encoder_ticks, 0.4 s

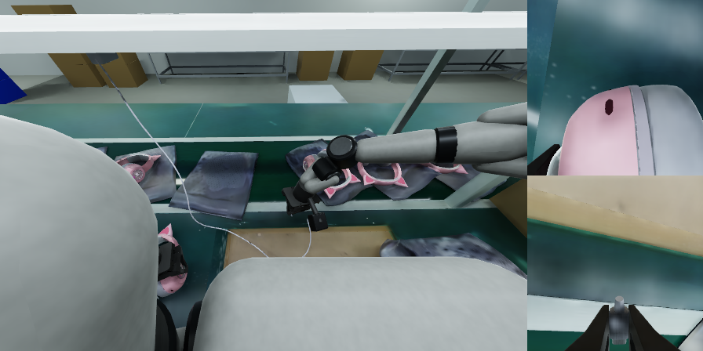R joints -70 44 -87 -109 -53 -39 -37, 356 -26 78, -1 25 -97, -34 91 24, 10. L joints -67 103 -104 -122 -70 -36 -15, 181 298 60, 0 -23 -97, -32 92 -22, 61. Torso joints 561. Base. Camera 65 62 552, 69 0 -72, 0 -100 0
1250,2543,1058,810,1443,1599,1623,10,1288,3221,869,661,1253,1641,1881,61,561,0,0,2048

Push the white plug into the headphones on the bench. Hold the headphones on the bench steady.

1313,2512,1058,746,1487,1658,1680,0,1301,3248,883,708,1370,1673,1930,45,561,0,0,2048
